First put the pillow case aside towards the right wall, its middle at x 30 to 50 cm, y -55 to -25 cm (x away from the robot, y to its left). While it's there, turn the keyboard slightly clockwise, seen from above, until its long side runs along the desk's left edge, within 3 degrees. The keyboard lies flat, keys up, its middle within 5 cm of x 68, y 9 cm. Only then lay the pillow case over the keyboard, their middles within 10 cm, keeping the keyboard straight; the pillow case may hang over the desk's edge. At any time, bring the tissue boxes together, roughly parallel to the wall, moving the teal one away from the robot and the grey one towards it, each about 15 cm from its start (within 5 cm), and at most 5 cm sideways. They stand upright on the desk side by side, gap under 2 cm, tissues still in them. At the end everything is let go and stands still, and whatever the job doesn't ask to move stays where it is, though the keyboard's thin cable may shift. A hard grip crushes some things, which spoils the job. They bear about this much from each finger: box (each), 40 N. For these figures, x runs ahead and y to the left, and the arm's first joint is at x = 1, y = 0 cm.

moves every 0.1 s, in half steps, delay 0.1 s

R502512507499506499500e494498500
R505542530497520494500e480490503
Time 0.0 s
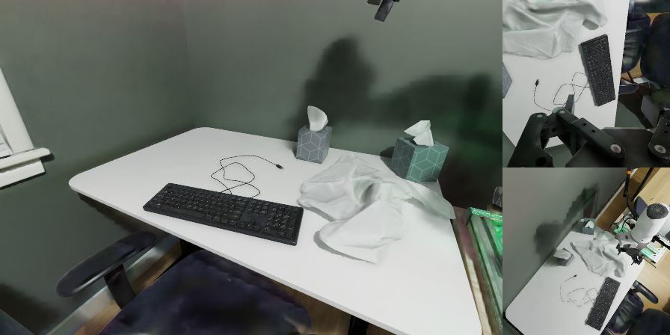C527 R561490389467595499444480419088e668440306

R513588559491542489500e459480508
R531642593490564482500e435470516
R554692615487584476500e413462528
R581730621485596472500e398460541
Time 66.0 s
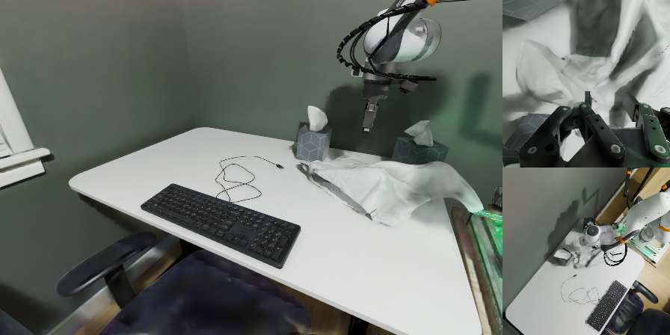C527 R595568442501600500455501411048e625435348

hold
R504502501
R504504501
R504504501
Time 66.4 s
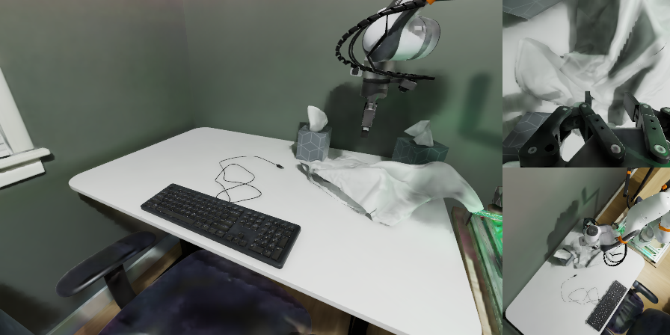C527 R594567442500600500455500411048e625435348

R501504501
hold
hold
hold
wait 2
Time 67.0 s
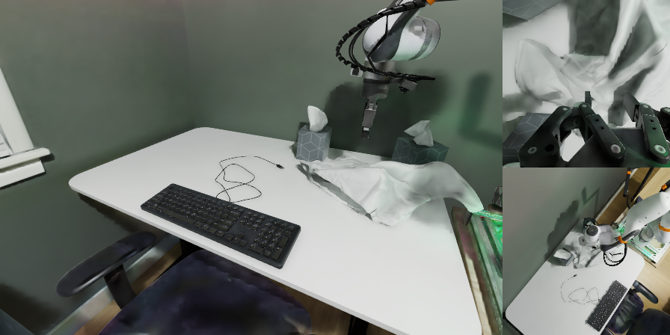C527 R595568442500600500455500411048e625435349

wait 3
R503526500
R506554500
R508582497
R511600494
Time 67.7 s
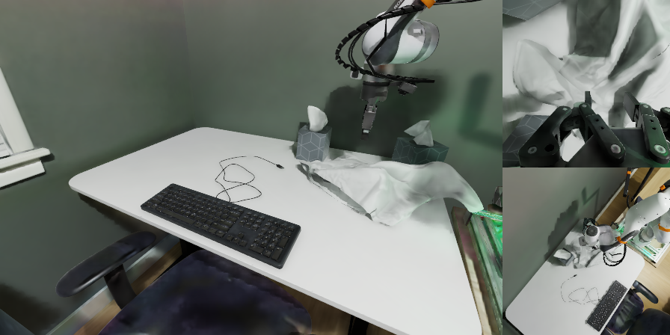C527 R595572442501600499455500411048e624437352

R511606491
R510596493
R507586496
R504568498
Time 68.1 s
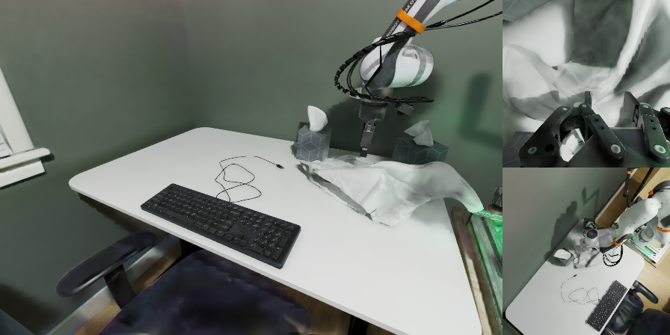C527 R596587440501600499455499411048e622441360

R503556500
R500546500
R499542501
R499530501503500503460
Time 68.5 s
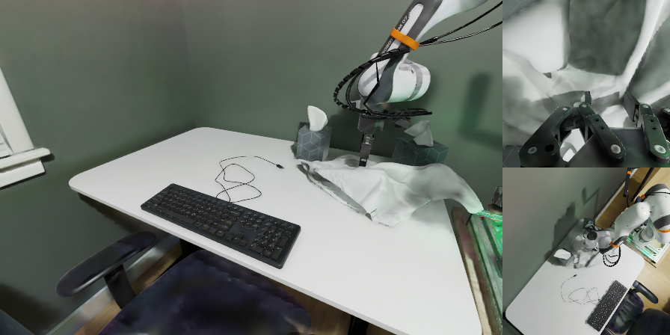C527 R597595440501600499455499411048e620444365

R500522503503500503460
R499516501501500501460
R501514501501498501465
R500512497500498500475
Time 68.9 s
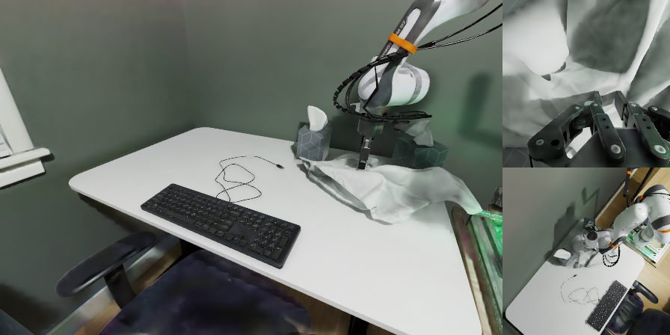C527 R597596441500600500455500411015e620445366

R497514494500498500485
R497512494500500500490
R497510494500500500490
R497510494500500500490
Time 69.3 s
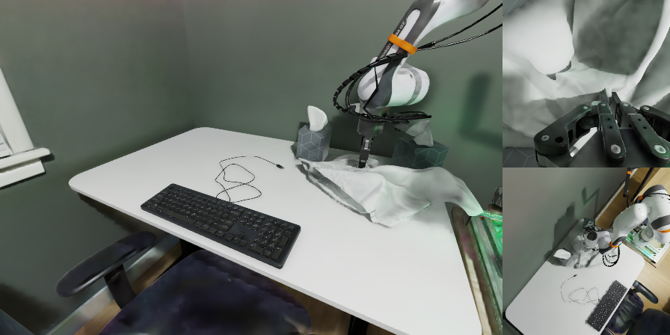C527 R597596441500600500455500410010e620444366

R497510494
R497510494
R497510494
R498510496
R491486492
R483464489
R473432485
R464400480
R464376477
R468360478
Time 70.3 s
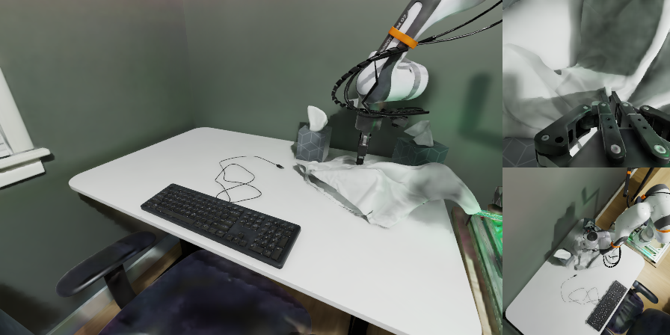C527 R593589441500600500457500410009e621442361

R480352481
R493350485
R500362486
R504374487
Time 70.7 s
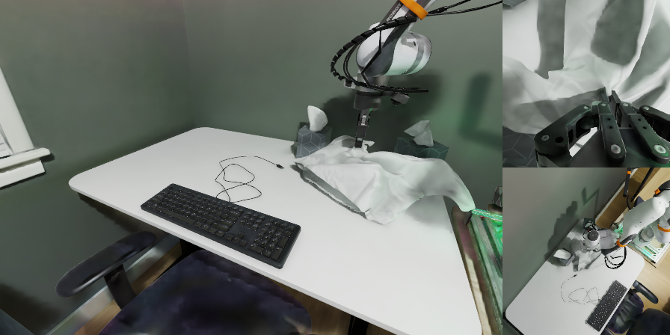C527 R589572440500600500457500410009e624437351

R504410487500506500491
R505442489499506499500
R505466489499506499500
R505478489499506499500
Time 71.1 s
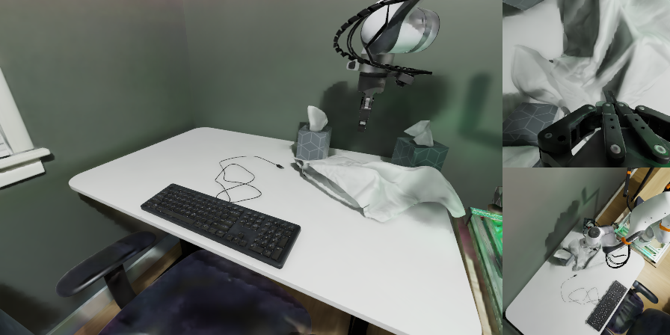C527 R589563439499600500457500410000e626434345

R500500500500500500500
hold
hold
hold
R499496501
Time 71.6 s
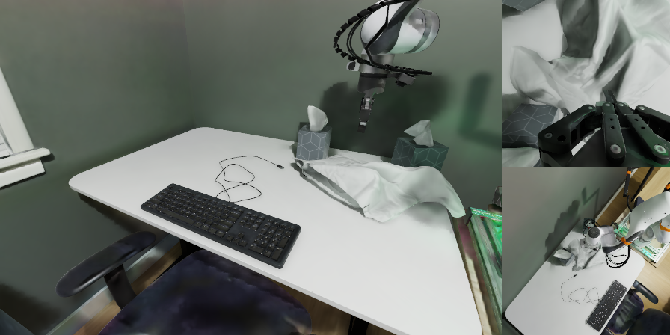C527 R590563439499600500457500410000e626434345

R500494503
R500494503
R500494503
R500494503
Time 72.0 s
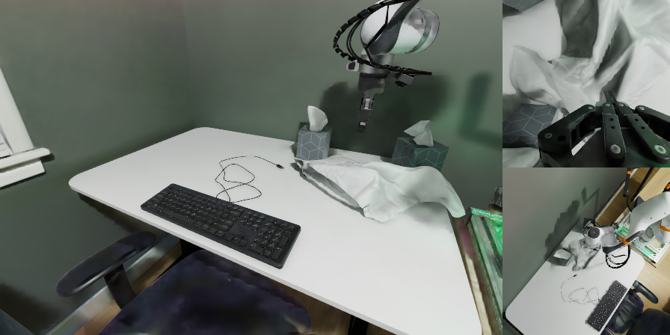C527 R589563439499600500457500410000e626434345

R500496503
R500496500
hold
hold
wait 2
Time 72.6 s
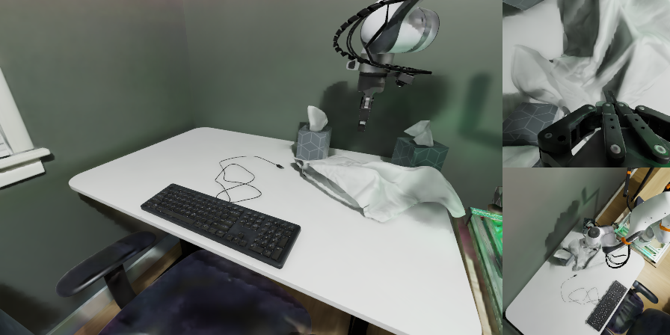C527 R589563440499600500457500410000e626434345

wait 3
R507518510500498500500e495506517
R518552533499492499500e486518553
R524572545499490499500e481526573
R519566540497492497500e481524567
R511550535
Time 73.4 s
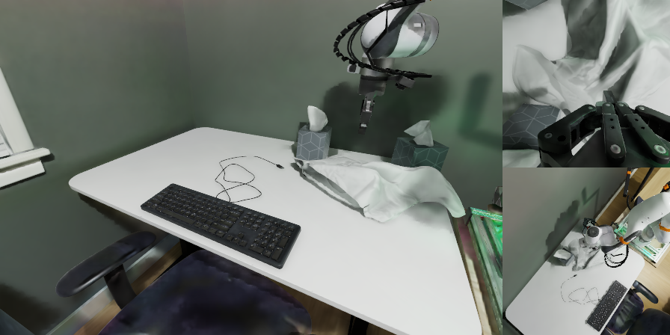C527 R592568442500600500460500408000e625435348

R502526527
R496512521
R498506517
R498506514
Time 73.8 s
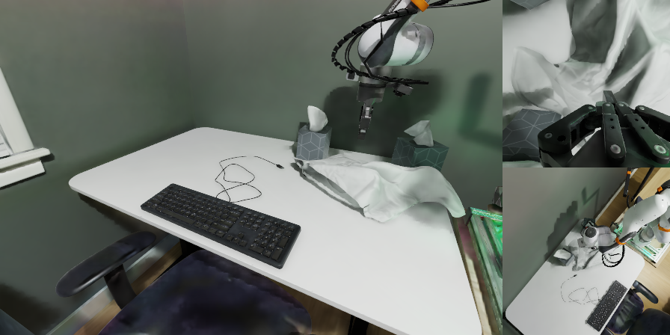C527 R593571444500600500460500408000e624437352

R497508511
R500508508
R502506504
R501504501
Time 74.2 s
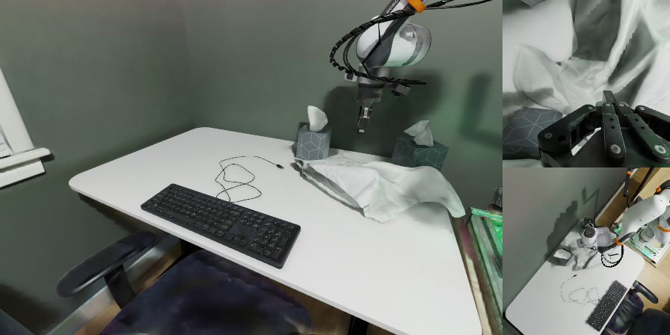C527 R592572445500600499461500408000e623437353

hold
hold
R503496500
R503496500
R501496499
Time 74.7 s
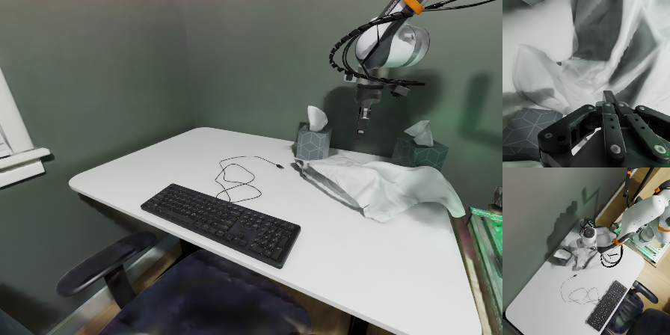C527 R592572446500600499461499408000e623438354

R501498499
R500498497
R500498497
R500498497
R503518497500500500516
R506540497500500500516
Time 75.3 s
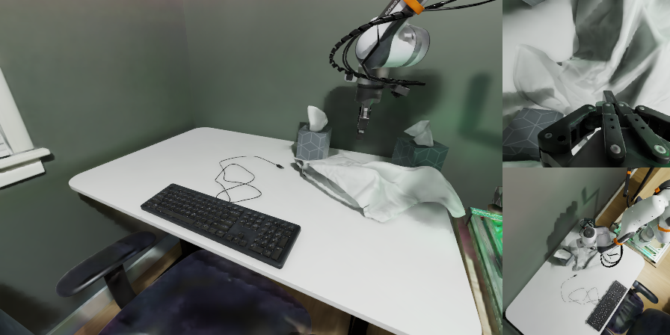C527 R592572446500600499461499408002e623438355

R508562497500500500532
R510580495500500500522
R508588497501500501534
R507588498501500501529
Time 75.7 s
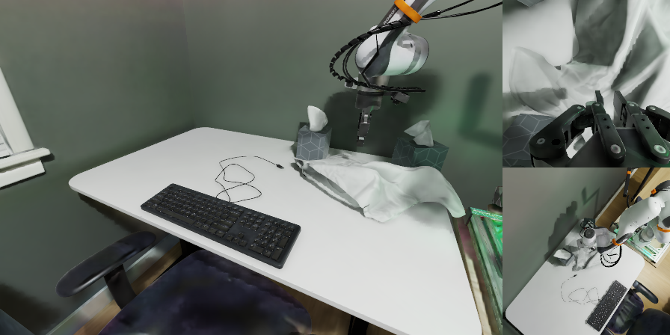C527 R594580445501600499461500408031e622440358

R504578498501500501520
R501566499501500501510
R497558500
R497552500
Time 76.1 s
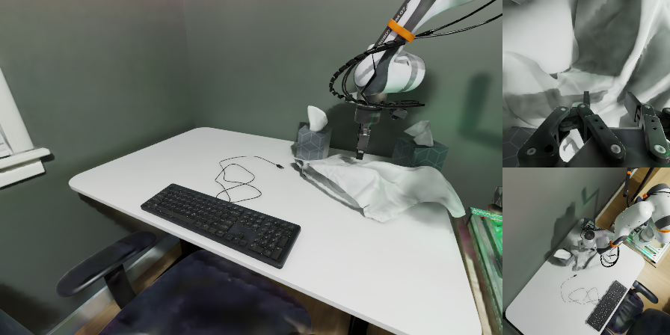C527 R595590445501600500462500408051e620443364

R497552500
R497552500
R496540502500502503460
R497528503500502503460
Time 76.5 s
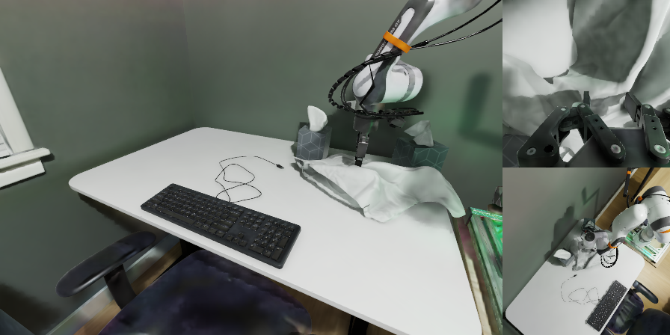C527 R595596445501600500462500407049e619446368

R499520504500502503460
R500518506501502501462
R501520501499502501472
R497520497499502501482
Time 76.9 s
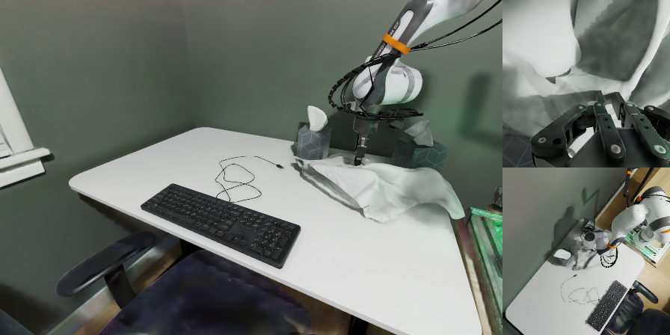C527 R595596445501600501462501408010e619446368

R497518497499502501491
R497514497499502501491
R497510497500502500491
R497510497
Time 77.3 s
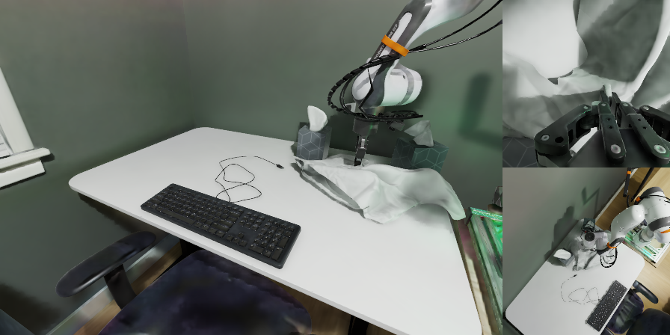C527 R595597445500600500462500408009e619446369

R497510497
R497510497
R497510497
R502500486
R508490474
R510478463
R514466453
R506444448
R497426448
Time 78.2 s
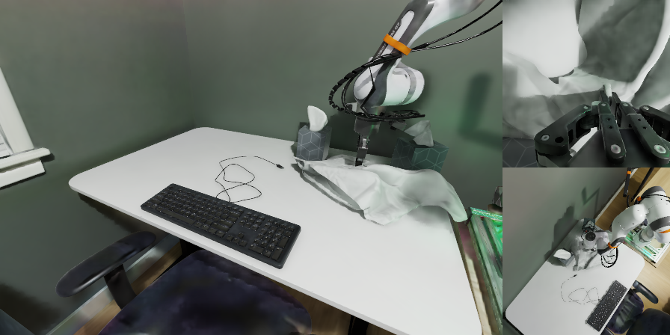C527 R596595443500600500462500408009e619445366

R485408452
R478396454
R478388457
R479384461
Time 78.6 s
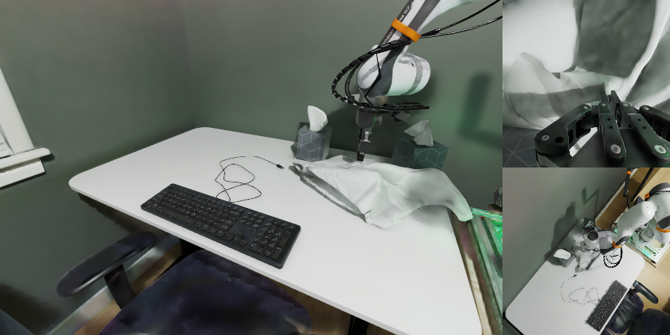C527 R592585440499600500462500407009e621440358

R488378466
R496376472
R504378476
R506384479
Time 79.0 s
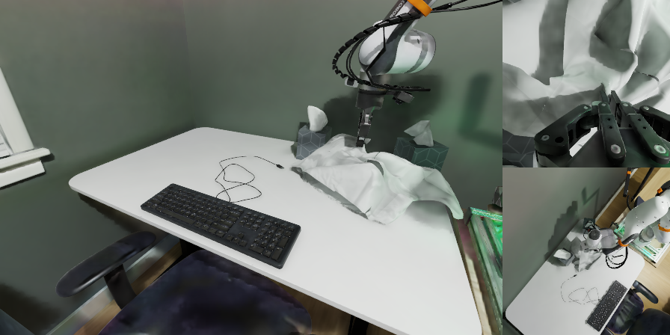C527 R590571438498600500463500407009e624436349

R508414483
R508442486
R508464486
R508478488498504496491
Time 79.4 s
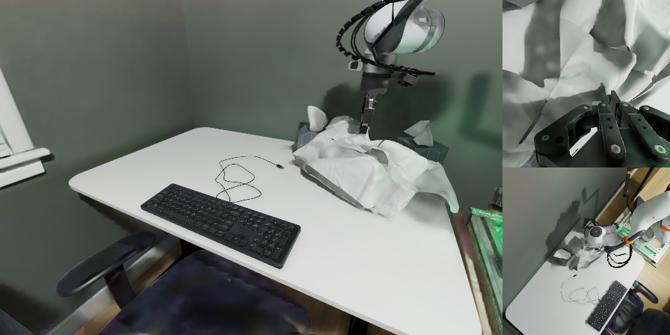C527 R590563437498600501463500407009e627433342

R508482488498504496491
R507482490
R506482494
R504488496
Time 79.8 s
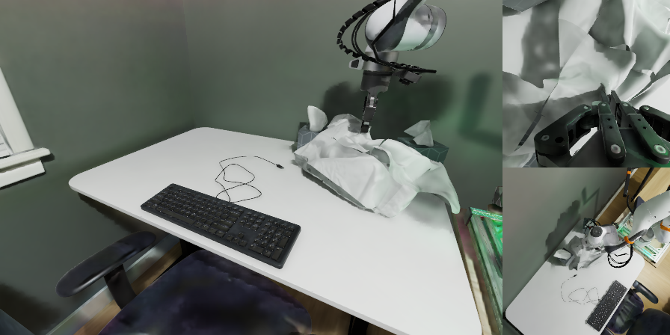C527 R590561435499600500461499408009e627433341

R504494498
hold
R503506500
R501506499
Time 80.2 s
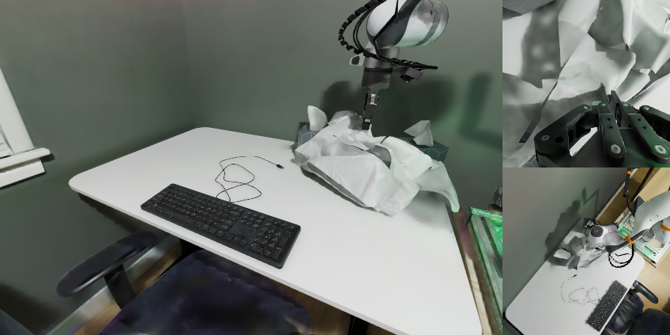C527 R591560435500600500461500408009e628433339

R500506500
R499504501
hold
R499502504
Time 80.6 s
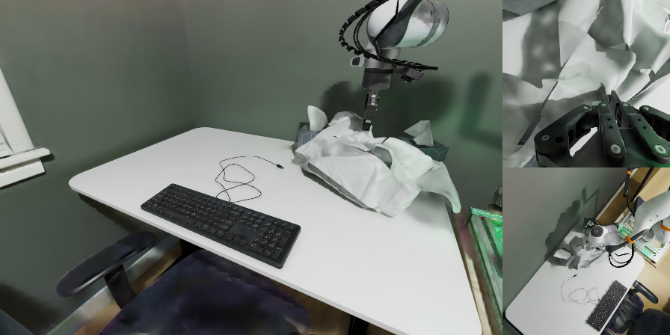C527 R591560435500600500461500408009e628433339

R499502504
R499502504
R499502504
R499472501500502500491
R497442500500504500491
R494396494500508500491
R493356490500512500491
R484342474500516500491
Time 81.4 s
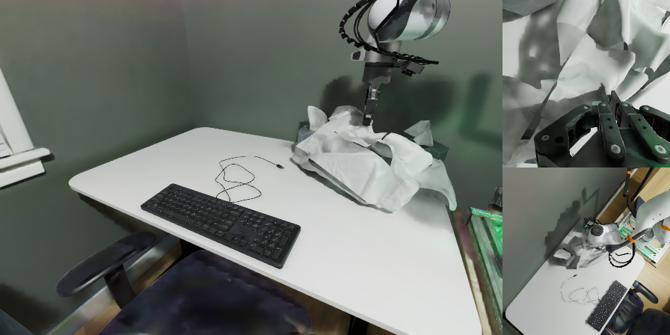C527 R590551435500600500458500409009e630432335

R479342458500516500491
R470376444499528499491
R466406437499538499491
R460436429499548499491
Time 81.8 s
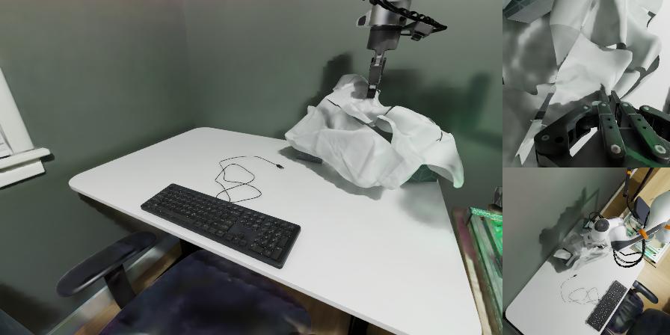C527 R587531430499600501448500415009e633431324

R456452425499552499491
R451466415497554500491
R448474407497554500491
R460482423496540502491
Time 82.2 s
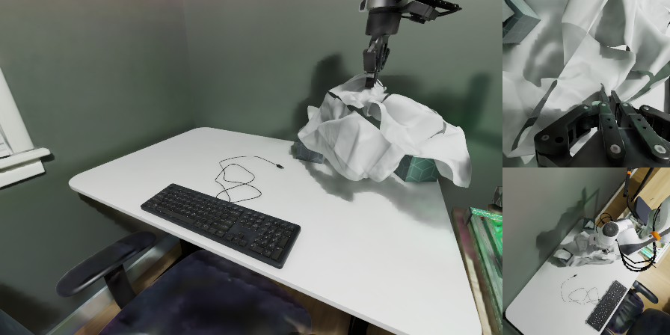C527 R580525421501600501428502431009e635431316

R454484423497540503491
R448486424496546504491
R457490438496536504491
R449490435496538504491
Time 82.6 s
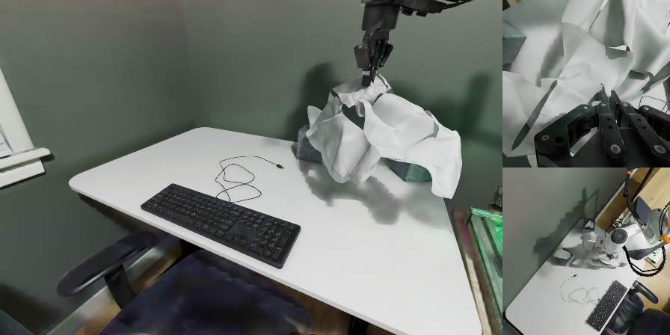C527 R574524412502600502416502446009e635432311

R442490434496544504491
R430492431496552504491
R425492431496554504491
R420494436494556503491
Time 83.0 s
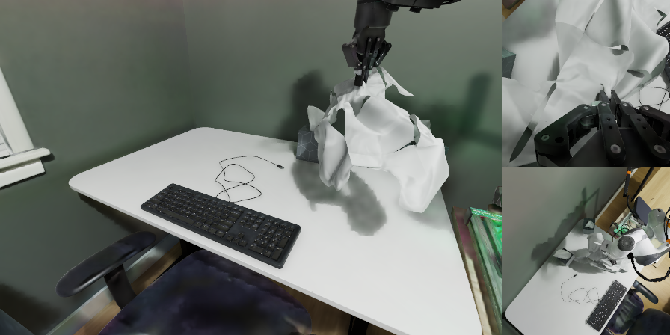C527 R565523405501600502406502466009e635433308

R419494443494556503491
R414494451494556503491
R407496459494558503491
R401498464494558503491
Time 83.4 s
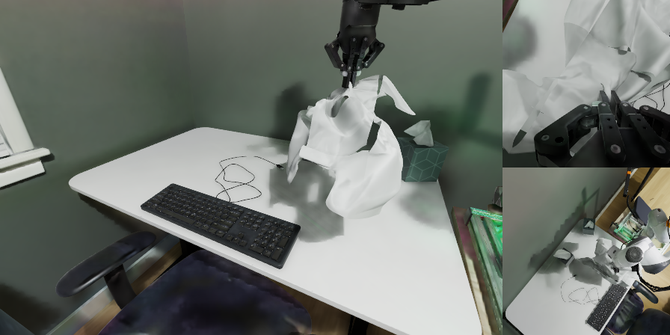C527 R555523398501600503400501493009e632433307

R399502470492558503491
R395504475492558503491
R392504475492558506491
R392504475492556506491
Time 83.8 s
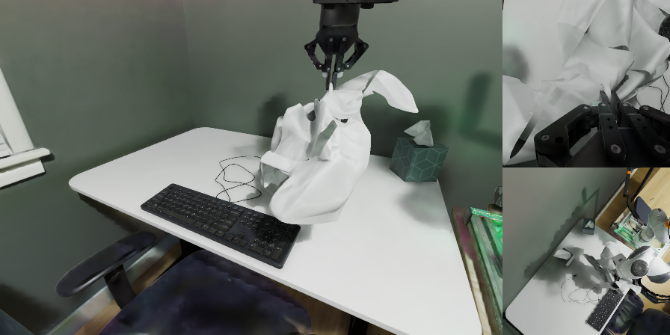C527 R542524393502600504402501521009e628432310

R390504476492556506491
R390504476493556504491
R390504479493556504491
R392504480494556503491
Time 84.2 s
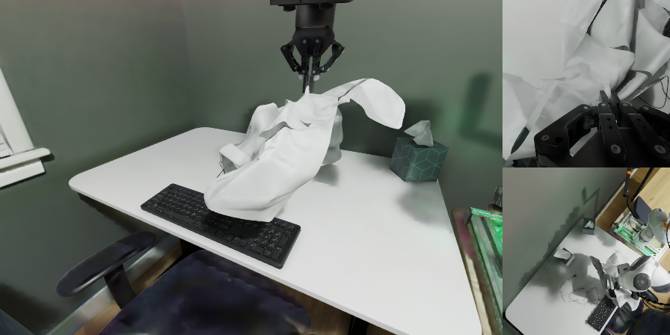C527 R529524388501600502412500548009e623432317

R391504482496556502491
R391506482496556502491
R389506480494556503491
R390506479493556504491
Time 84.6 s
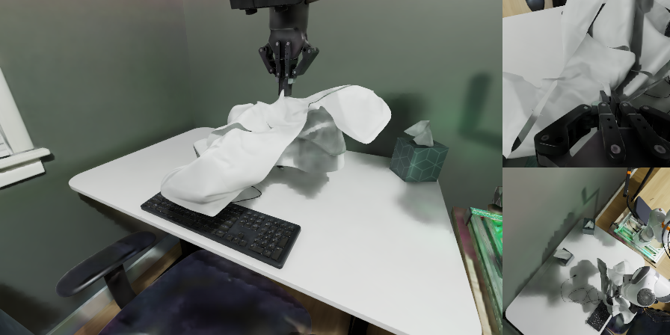C527 R515526385501600504429498570009e618433326

R390504479492556503491
R390504476492556503491
R392504472492556503491
R397508469490556502491
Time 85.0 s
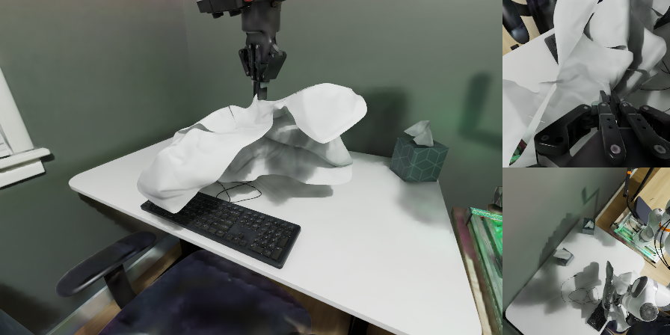C527 R501527382500600505451496587009e612436338

R402512470489556500491
R414522474489552500491
R423532479490548499491
R443556487491534497491
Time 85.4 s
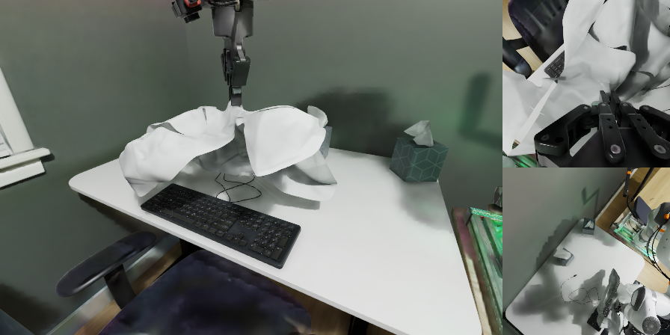C527 R489530378499600503475496597009e605440347

R457574490491520497491
R466582492493510499491e453532524
R473588496494506500491e459528514
R477590498496504502491
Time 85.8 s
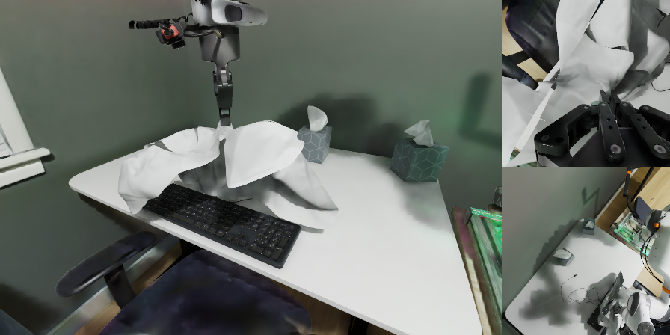C527 R485542377501600502482498598009e598445352

R484592493496504502491
R490570496
R494574497e476514499
R494578497e473516496
